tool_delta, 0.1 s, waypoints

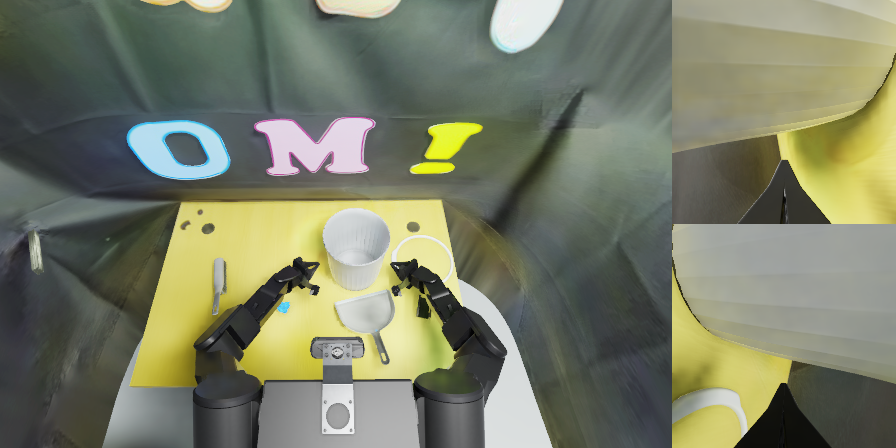R 191 1238 663, -67 36 65, -22 -93 28, 0. L -90 1232 662, 70 34 63, -19 94 -29, 0. Camera 1347, -1 83 56, 100 2 0

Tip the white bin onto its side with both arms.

R497504509499502490500 L496496519500505513500
